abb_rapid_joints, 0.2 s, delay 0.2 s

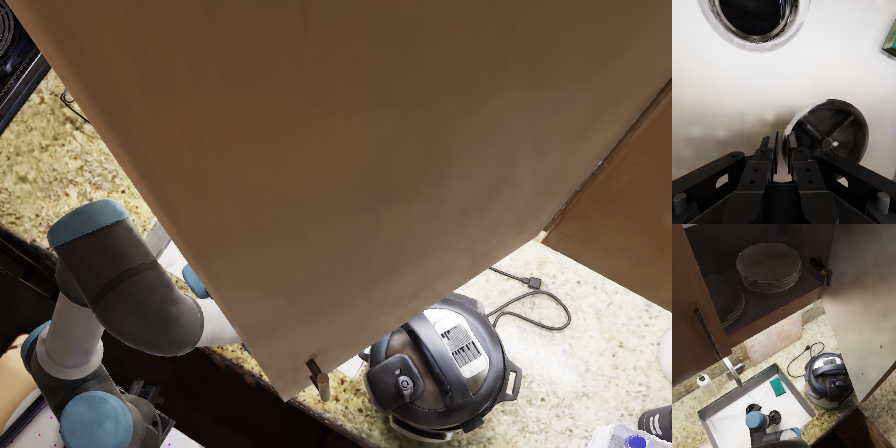R joints -204 -62 133 -170 -102 -37, 455 -115 61, 5 -25 -97, 19 -95 26, 8. Camera 131 -411 1825, 26 15 -95, 51 -86 0
MoveAbsJ [-204.3,-62.0,133.3,-170.0,-102.0,-36.9], vmax, fine, tool0;
g_MoveTo 8.1;

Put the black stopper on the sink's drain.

MoveAbsJ [-190.8,-52.7,113.7,-157.5,-103.4,-26.5], vmax, fine, tool0;
g_MoveTo 0.0;
